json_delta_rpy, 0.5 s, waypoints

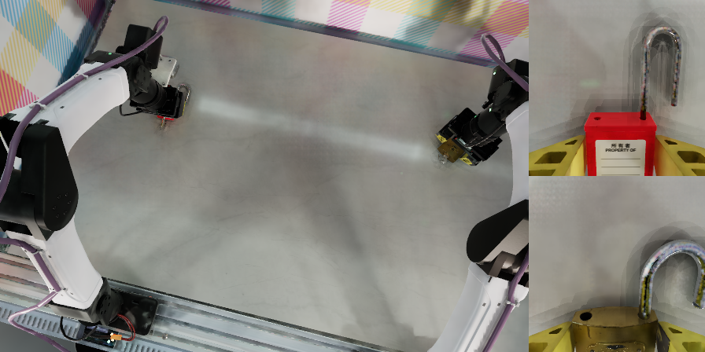R 509 -351 18, 3 -3 -100, -57 -82 1, 48. L 449 321 23, 24 1 -97, 5 -100 0, 39. Camera 142 16 748, 26 6 -96, 23 -97 1

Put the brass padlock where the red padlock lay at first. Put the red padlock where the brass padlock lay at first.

{"right": {"position": {"x": 0.4, "y": 0.4, "z": 32.4}, "rotation": {"roll": 0.0, "pitch": -0.3, "yaw": 0.0}, "grip": 0.72}, "left": {"position": {"x": -0.1, "y": 0.9, "z": 32.8}, "rotation": {"roll": 0.0, "pitch": -0.3, "yaw": 0.0}, "grip": 0.61}}
